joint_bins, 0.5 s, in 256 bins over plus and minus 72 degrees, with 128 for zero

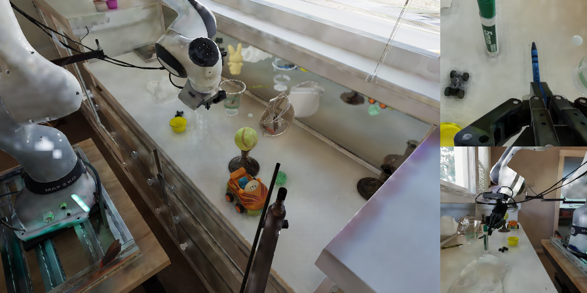R joints -103 -33 96 -144 92 120 49, 500 27 62, 35 48 -81, 84 -53 4, 7. Camera 57 -613 587, 45 57 -69, 79 -62 0

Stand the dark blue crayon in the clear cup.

152 122 96 125 115 118 138 0
